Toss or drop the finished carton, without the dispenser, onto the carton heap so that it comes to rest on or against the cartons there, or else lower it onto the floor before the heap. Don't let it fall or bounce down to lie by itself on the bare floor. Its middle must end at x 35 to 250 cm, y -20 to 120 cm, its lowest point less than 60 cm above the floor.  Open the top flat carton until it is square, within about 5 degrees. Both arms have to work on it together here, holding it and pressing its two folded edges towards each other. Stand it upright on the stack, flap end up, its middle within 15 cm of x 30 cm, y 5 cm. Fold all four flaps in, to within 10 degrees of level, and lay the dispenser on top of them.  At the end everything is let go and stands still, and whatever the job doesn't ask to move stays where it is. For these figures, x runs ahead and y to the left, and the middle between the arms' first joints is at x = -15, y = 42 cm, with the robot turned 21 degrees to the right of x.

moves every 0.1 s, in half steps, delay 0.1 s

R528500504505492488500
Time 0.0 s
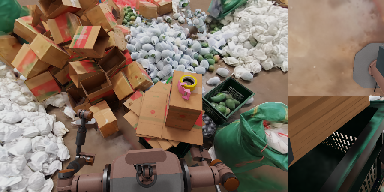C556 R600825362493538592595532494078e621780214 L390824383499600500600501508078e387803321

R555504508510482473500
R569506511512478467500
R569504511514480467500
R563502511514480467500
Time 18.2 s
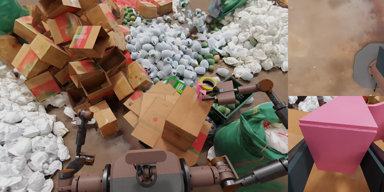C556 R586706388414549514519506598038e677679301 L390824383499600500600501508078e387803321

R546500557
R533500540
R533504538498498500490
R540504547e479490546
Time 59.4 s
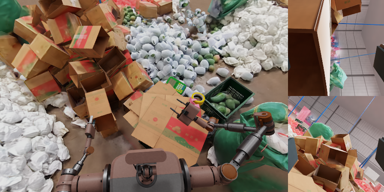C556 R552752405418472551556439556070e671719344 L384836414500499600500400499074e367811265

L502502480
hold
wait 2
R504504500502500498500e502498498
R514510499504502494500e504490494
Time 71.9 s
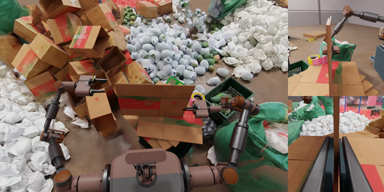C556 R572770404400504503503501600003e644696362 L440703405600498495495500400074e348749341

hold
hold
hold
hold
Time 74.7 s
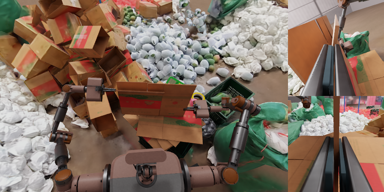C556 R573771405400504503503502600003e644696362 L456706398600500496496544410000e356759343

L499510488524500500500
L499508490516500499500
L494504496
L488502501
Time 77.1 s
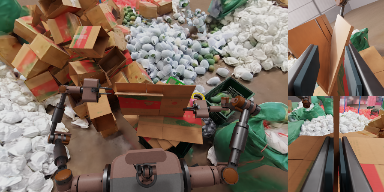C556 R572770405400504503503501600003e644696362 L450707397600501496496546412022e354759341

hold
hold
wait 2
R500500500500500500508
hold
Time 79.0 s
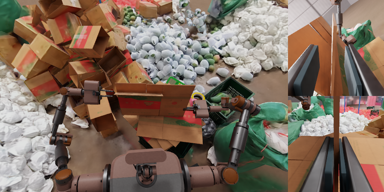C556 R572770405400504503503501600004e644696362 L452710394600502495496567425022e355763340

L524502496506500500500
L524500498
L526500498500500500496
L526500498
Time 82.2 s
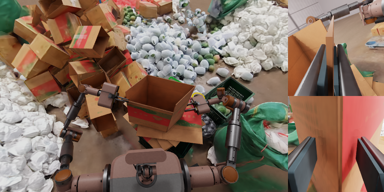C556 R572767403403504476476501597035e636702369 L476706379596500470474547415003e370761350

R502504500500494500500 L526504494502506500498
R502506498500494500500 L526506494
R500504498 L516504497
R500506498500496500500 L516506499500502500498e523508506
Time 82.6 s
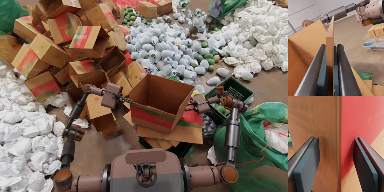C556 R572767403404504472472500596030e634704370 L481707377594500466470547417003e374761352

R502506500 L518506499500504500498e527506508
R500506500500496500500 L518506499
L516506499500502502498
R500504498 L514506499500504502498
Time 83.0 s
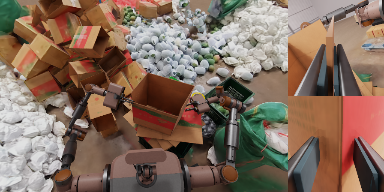C556 R573768404405504470470500595030e633706371 L484707377593499464469547418003e377761353

R502504498500496500500 L514506501
R502504498 L514506501
R500504500500498500506 L512508501
R502504498500498500506 L512508501500502500498
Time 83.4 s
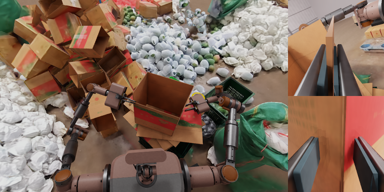C556 R573768404405503468468500595032e633707371 L487707376593499463468547418003e380761354

R502504498 L512508501e520506502
L510508501
R500504500500498500500 L510506501
L508506501
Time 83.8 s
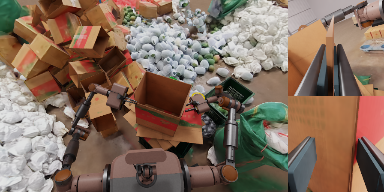C556 R573769403405503468468500595036e633708371 L489708376592499462467548418003e382762355

L506506502500502502498
R500502500500498500500 L506506502
L508506501
L508506501
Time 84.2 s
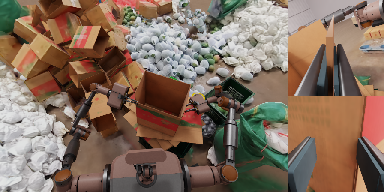C556 R573769403406503466466500594036e632709372 L490708376592499461466547419003e383762355

L506506502
R500500500500498500500 L506506502
R500502500 L506506500
L506506500e516506503
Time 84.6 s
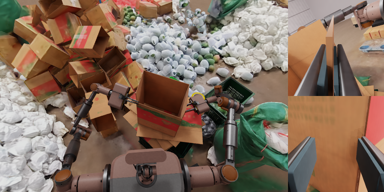C556 R573770403406503466466500594036e632709372 L491708376592499461466547419003e384762355

L506506502500502502498e518504503
L506506502
R502502500500498500500 L506506502
L506506500
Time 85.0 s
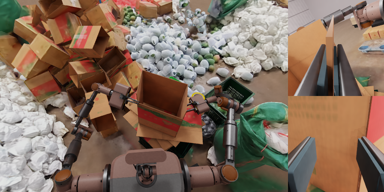C556 R573770403406503465465500594036e632710372 L492708376592499460465547419003e387762356

L504506500
L502504500
L500504502
L502506502
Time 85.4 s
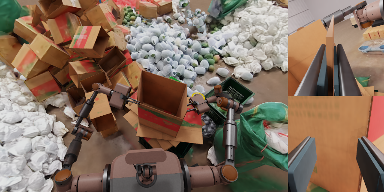C556 R573770403406503465465500594036e632710372 L492708376592499460465547419003e387762356

L502504500
hold
hold
hold
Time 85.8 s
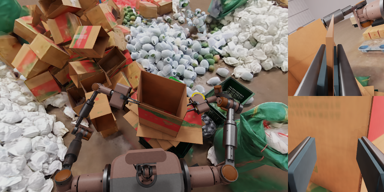C556 R573770403406503465465500594036e632710372 L493708376592499460465547419003e387762356

hold
hold
hold
hold
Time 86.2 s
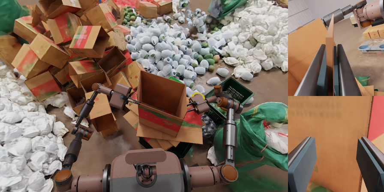C556 R573770403406503465465500594036e632708371 L493709376592499460465547419003e387762356

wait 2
R506452504502504496500
R515404507501508492500
R508392503505516484500
R500406500504526476500
R496412496504530474500
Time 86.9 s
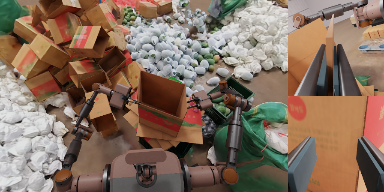C556 R574755403405512472472503596036e633691365 L493709376592499460465547419003e387762356

R496414494506530473500
R494416494506530473500
R494414494506528473500
R494408496504528472500
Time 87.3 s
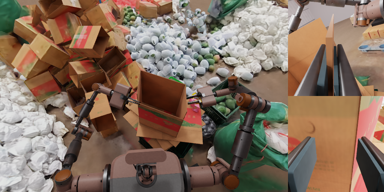C556 R573738403405531494494504600036e631663346 L493709376592499460465547419003e387762356

R492404499502528472500
R490394499502526472500
R490388499500526470500
R488382501500524470500
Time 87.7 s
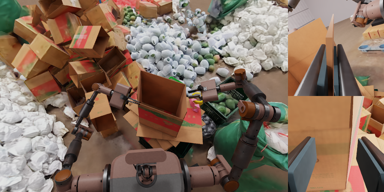C556 R571719403414549511515504599036e618643325 L493709376592499460465547419003e387762356

R488382503500522470500
R479390510498522470500
R467398515496522470500
R451452522498514478500e436496479
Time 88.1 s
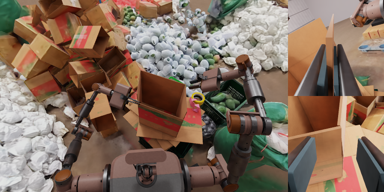C556 R567696404428566523533504594036e599635310 L493709376592499460465547419003e387762356

R442504528501506484500e462504499
R438528529497504490500
R442538524498502494493
R448546522500502496493
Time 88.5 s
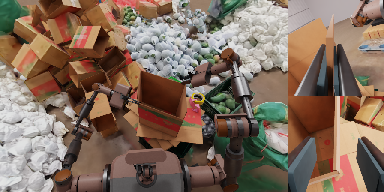C556 R558694408437573526539501592036e589635309 L493709376592499460465547419003e387762356

R467530513e509502507
R471534510e523500508
R463544515
R475530510500498500470
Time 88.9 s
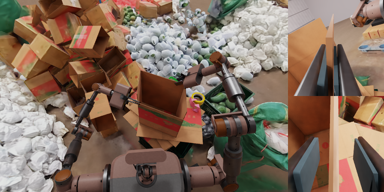C556 R549703413438574527540500592030e588636312 L493709376592499460465547419003e387762356

R492512503500498500470
R500500500500500500489
hold
hold
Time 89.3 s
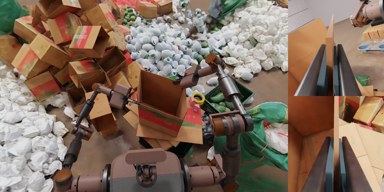C556 R547706414439574527540500592003e587637313 L493709376592499460465547419003e387762356

hold
R512500497
R524502494
R530502494e546494495
R530500494e554494494
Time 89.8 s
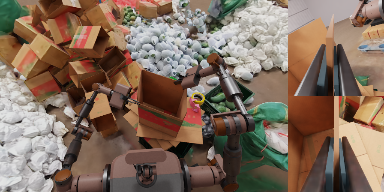C556 R549705414438574527540501591003e589637313 L492709376591500459465548419003e387762356

R529500492
R529502492
R527504492
R525504492
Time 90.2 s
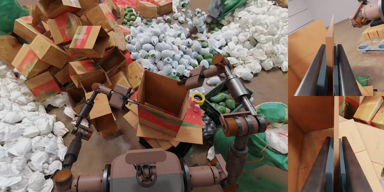C556 R554705413438574527540501591003e596636312 L492708376591499459464548420003e387762356

R521504492e534498493 L502504502
R514502495e534500495 L502504502
R510502493 L502504502
R512502495 L502504502
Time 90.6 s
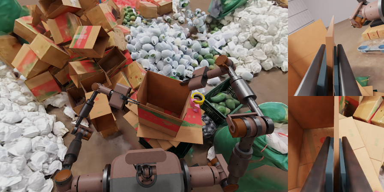C556 R557705411438574527540501592003e601636311 L492708375591499459464548420003e387762356

R514502495 L502504502
R514502495 L502504502
R514504493 L502504502
R512504495500498498522e518500497 L502504502
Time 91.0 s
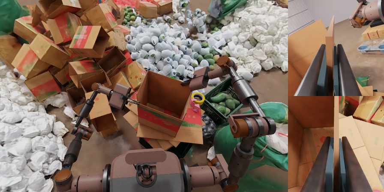C556 R559705411438574527540501592003e603635310 L492708375591499459464548420003e387762356

R506504498500498498522e516500499 L502504502
R502500500500500500510 L502504502
hold
hold
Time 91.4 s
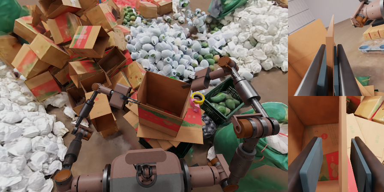C556 R561706409438574525538501592024e605636310 L493708376592499460465547419003e387762356

hold
hold
hold
hold
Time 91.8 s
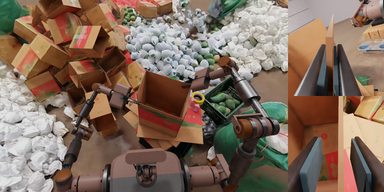C556 R561706409438574525539501592024e605636310 L493709376592499460465547419003e387762356

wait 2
R500500500500500500476
R500500500500500500476
R500500500500500500494
hold
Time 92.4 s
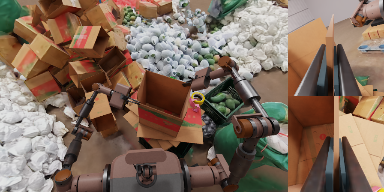C556 R561706410439574526540501592003e605636310 L493709376592499460465547419003e387762356

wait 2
R500500500
hold
R500500502
hold
R508498499
R518494495e523500492
R520496495e525500492
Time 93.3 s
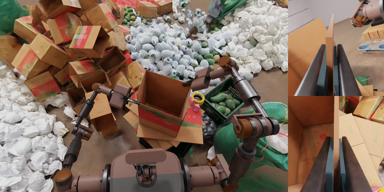C556 R562706410439575526540501592003e605636310 L493709376592499460465547419003e387762356

R516498495
R512498497
R508498497
R508500497
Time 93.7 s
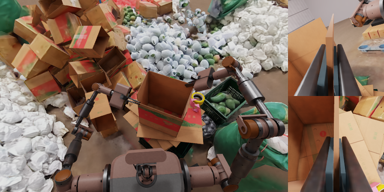C556 R565706409439575526540501592003e609636309 L493709376592499460465547419003e387762356

R510500497
R510500495
R510502495
R506502498
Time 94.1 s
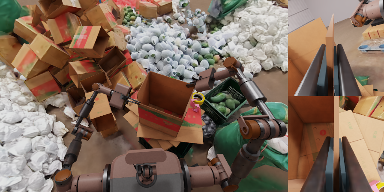C556 R567706408439575526540501592003e610636308 L493709376592499460465547419003e387762356

hold
hold
hold
R500500502500500500524
R500500502500500500524
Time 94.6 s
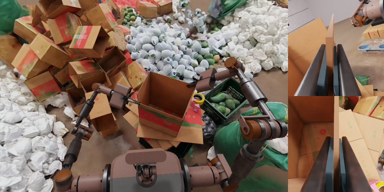C556 R568706408439575526539500592009e610636308 L493709376592500460465547419003e387762356

R500498502498504502511
hold
hold
hold
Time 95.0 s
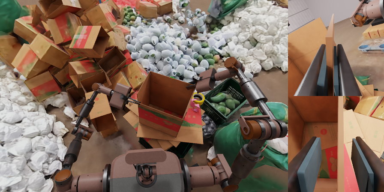C556 R567706408438575525539501592026e611636307 L493709376592500460465547419003e387762356

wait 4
R517458491
R535416481502502502500
R539426465504502504500
R538458447504500506500
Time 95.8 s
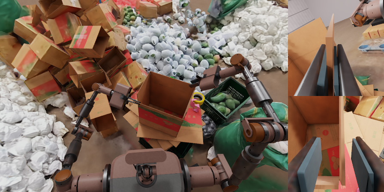C556 R571697405438574526540501592026e612635303 L493709376592500460465547419003e387762356

R532474445502500506500
R520496442502500506500
R507518435502500506500
R503526432502500506500e503498432
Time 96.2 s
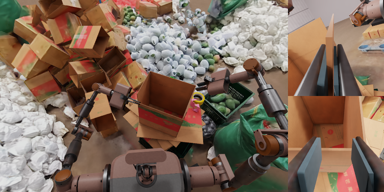C556 R576693393435571527540501592026e617634292 L493709376592500460465547419003e387762356

R490534441e493498440
R480542447
R474546448500500502500
R483528467
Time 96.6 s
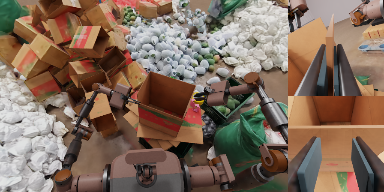C556 R574701382433569528540501592026e617634281 L493709376592500460465547419003e387762356

R468518496498500494500
R445514518495500488500
R449512516495500490500
R451518516497500490500
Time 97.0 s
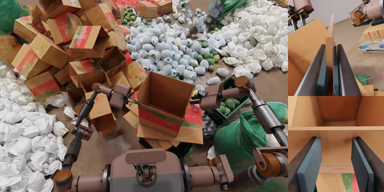C556 R566705380436572527540501592026e611633280 L493709376592500460465547419003e387762356

R443528518495500488500
R455524513495498490500
R463534513497498490500
R463548517497500490500e482500531
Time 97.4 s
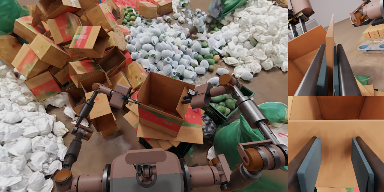C556 R557709384441577525540501592026e601632285 L493709376592500460465547419003e387762356

R473536510498500494500e502500524
R476540506498498494500
R473554510497500492500
R479538508
